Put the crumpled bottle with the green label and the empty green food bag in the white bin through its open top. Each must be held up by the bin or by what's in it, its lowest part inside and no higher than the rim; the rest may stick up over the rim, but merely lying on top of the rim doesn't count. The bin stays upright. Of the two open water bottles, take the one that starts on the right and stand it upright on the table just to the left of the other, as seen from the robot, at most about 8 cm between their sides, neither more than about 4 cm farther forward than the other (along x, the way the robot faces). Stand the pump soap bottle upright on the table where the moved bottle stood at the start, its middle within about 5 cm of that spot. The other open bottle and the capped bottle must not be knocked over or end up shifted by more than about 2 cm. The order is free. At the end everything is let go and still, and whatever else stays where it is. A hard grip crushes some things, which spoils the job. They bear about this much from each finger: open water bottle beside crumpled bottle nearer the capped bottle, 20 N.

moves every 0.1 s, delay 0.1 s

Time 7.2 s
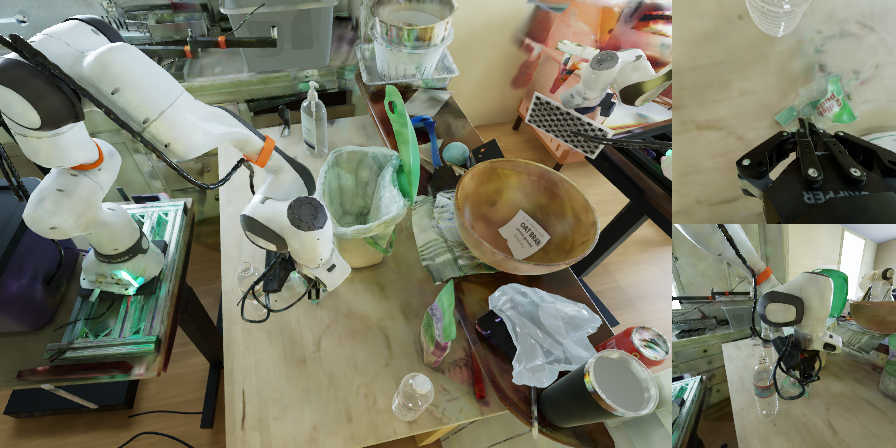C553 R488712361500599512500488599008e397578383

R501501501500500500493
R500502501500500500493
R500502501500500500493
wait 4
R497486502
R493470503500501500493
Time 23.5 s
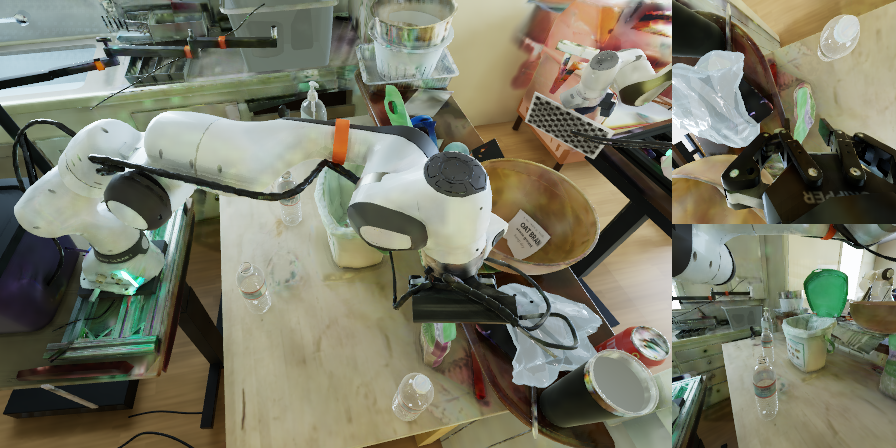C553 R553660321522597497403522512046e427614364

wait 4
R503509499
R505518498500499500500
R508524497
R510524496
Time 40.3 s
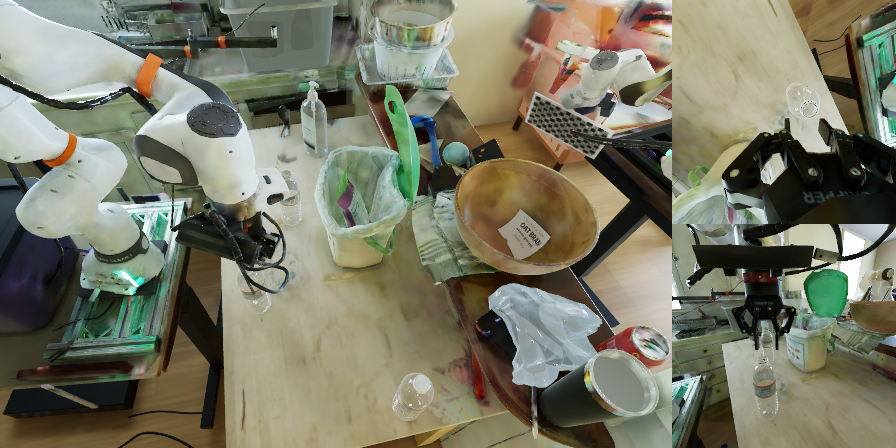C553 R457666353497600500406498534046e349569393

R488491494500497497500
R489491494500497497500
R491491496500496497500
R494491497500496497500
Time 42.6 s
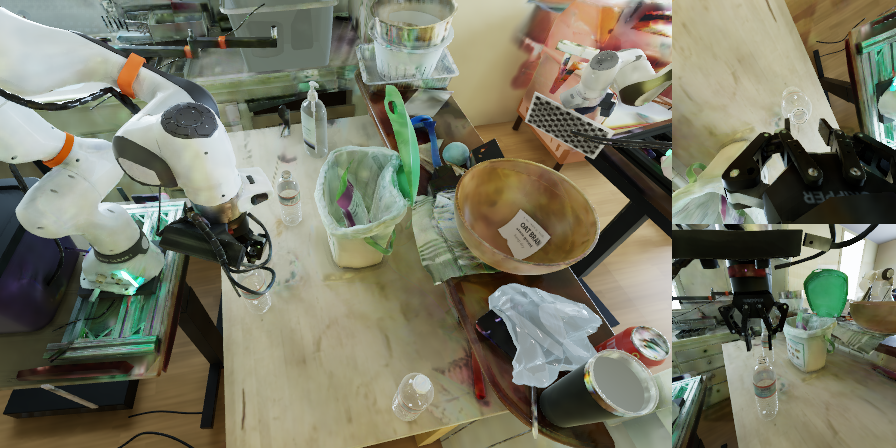C553 R453664351500600500405500531046e343570394

R501498499
R501498499
hold
hold
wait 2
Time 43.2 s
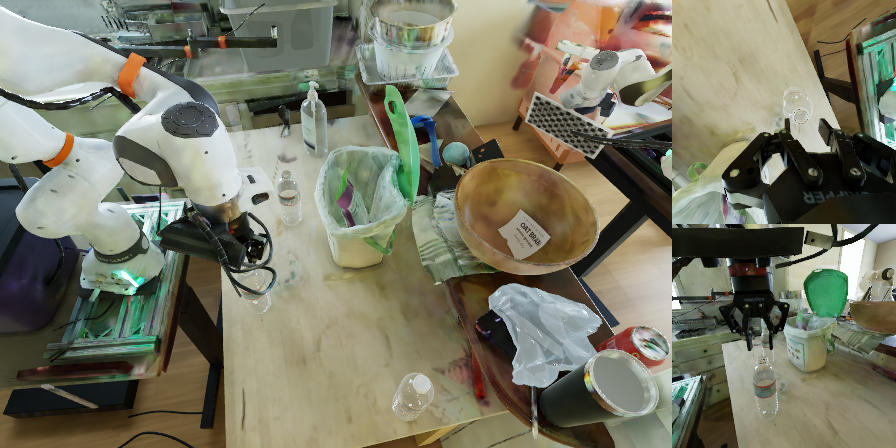C553 R453664350500600500405500531046e344570394

hold
R499508500
R499515500
R499519500
R499520500
R498519500
R498516501
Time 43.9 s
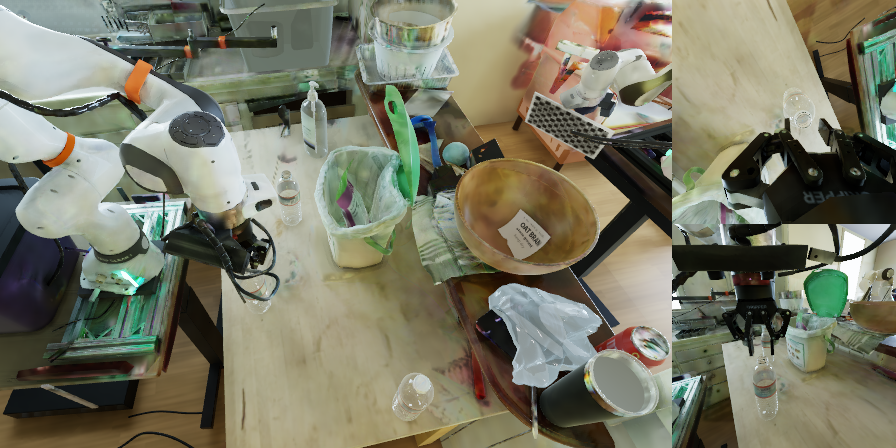C553 R453668350499600500405499531046e346570393

R498514501
R497514501
R497514501
R497513501
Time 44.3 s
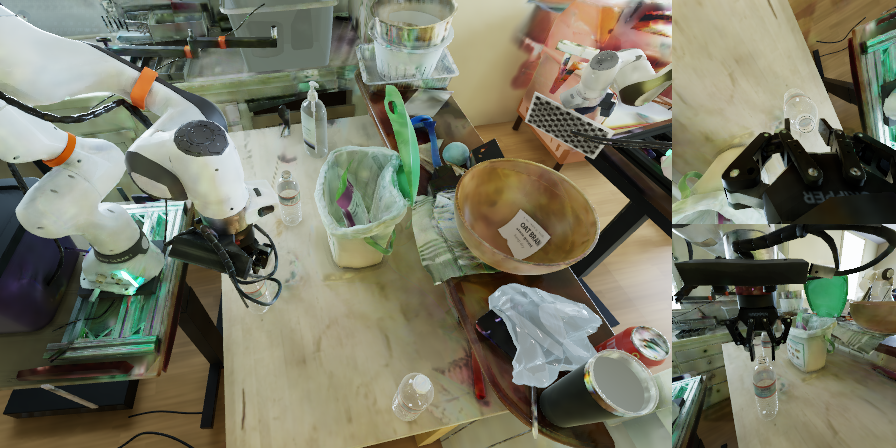C553 R454671350499600500405499531046e347569393

R497510501
R497507501
R497504501
R497503501
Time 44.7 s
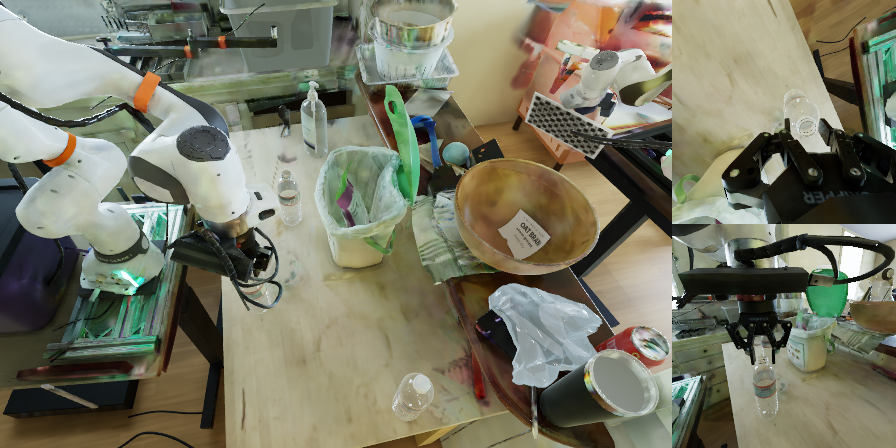C553 R454673350499600500405499531046e348569392

R497503501
R497501501
R497500501
R498498501
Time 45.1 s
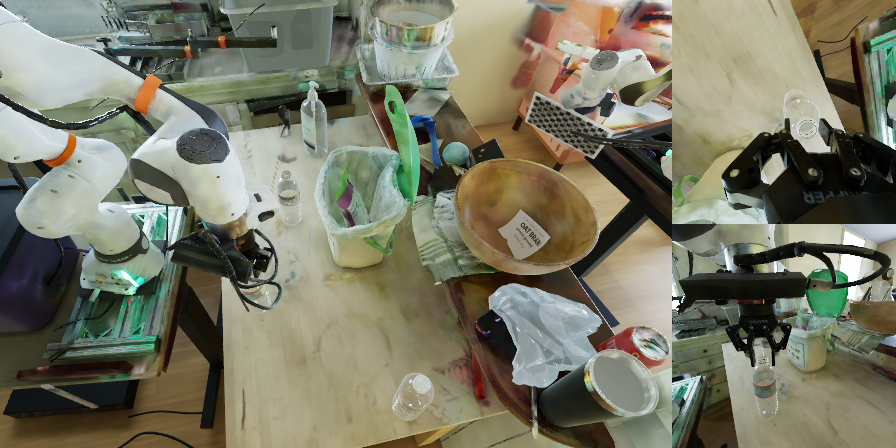C553 R453675350500600500405500531046e348569392

R498497500
R499498500
hold
hold
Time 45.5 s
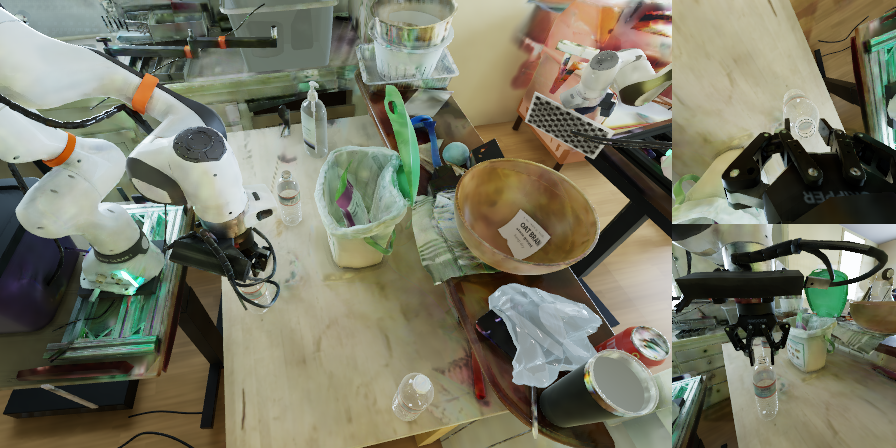C553 R453674350500600500405500531046e347569393

hold
hold
R500500500500500501474
R500500500500500501474
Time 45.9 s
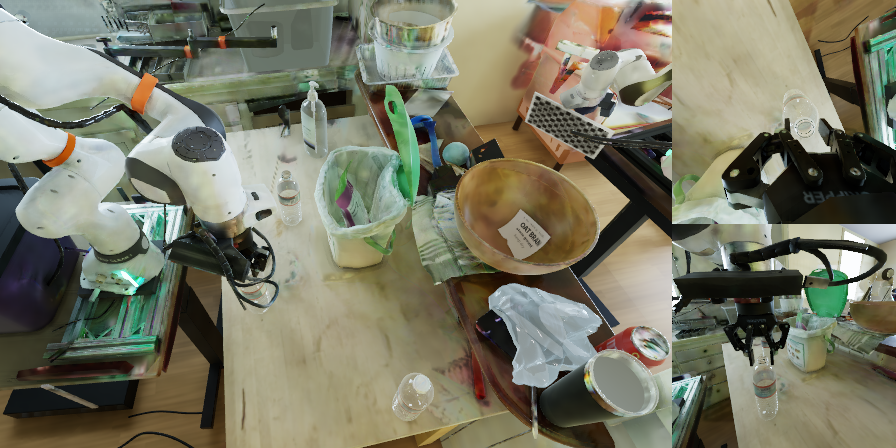C553 R453674350500600500405500531044e347569393

R500500500500500501477
R500500500500500501487
hold
hold
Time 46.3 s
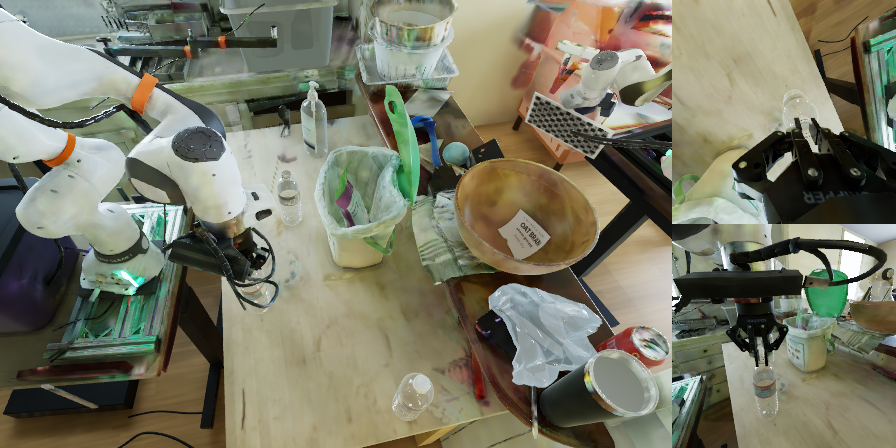C553 R453674350500600500405500531019e347569393

hold
hold
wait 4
R501491500
R502482500
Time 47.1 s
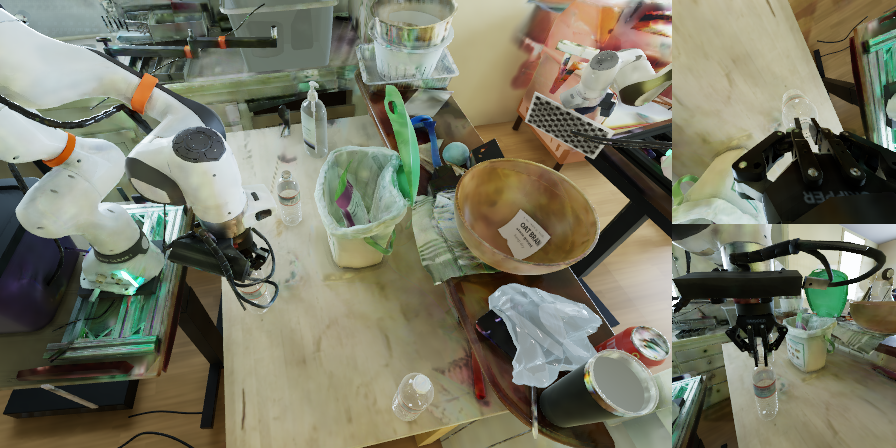C553 R452674350500600500405500531019e347569393

R502471500
R502464500
R501471500
R500480501
